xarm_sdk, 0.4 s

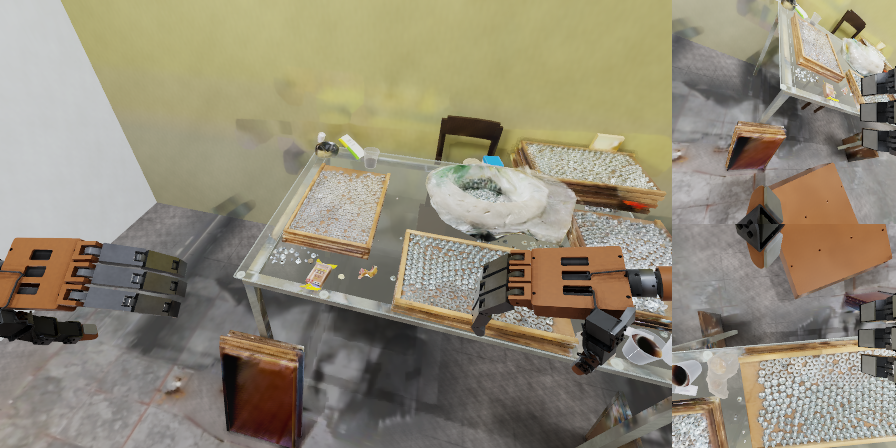R 373 -399 178, -23 -48 -85, -93 -14 33, 114, tips -128 -30 147, -226 -162 112, -203 -194 109, -175 -220 96. L 439 441 180, 31 3 -95, 66 -73 19, 121, tips -132 38 143, -217 178 106, -192 209 104, -161 232 94. Base. Camera 85 2 736, 74 0 -67, -1 -100 0
right.set_servo_cartesian([373.4, -399.5, 178.4, 158.7, -24.4, -72.3])
right.set_gripper_position(850)
right.move_thumb(-128.4, -29.8, 147.5)
right.move_index(-225.8, -161.9, 111.8)
right.move_middle(-202.8, -194.3, 108.8)
right.move_ring(-175.4, -220.4, 95.9)
left.set_servo_cartesian([438.7, 441.5, 179.8, 168.8, -14.3, 45.1])
left.set_gripper_position(850)
left.move_thumb(-131.5, 37.6, 143.2)
left.move_index(-217.1, 178.4, 106.1)
left.move_middle(-192.0, 209.2, 104.3)
left.move_ring(-160.6, 232.1, 94.2)
base.move(0.0, 0.0, 0.0)

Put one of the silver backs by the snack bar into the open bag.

right.set_servo_cartesian([373.4, -399.5, 178.3, 158.6, -24.4, -72.3])
right.move_thumb(-129.1, -29.8, 147.3)
right.move_index(-225.6, -161.8, 111.9)
right.move_middle(-202.8, -194.3, 108.9)
right.move_ring(-175.1, -220.2, 96.2)
left.set_servo_cartesian([438.8, 441.5, 180.0, 168.7, -14.4, 45.1])
left.move_index(-217.0, 178.3, 106.2)
left.move_middle(-191.9, 209.1, 104.4)
left.move_ring(-160.5, 232.0, 94.3)
base.move(14.4, 13.4, 2.3)
